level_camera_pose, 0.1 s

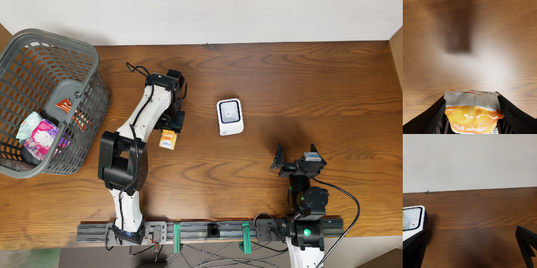R 285 760 210, 4 9 99, 100 -2 -4, 97. L -113 848 293, -3 98 -20, 99 0 -16, 46. Camera 944, 0 95 32, 100 0 0
R571690303504509599600498496097 L472712323497598480599500484046

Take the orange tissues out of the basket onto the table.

L475725321499596474600500496042
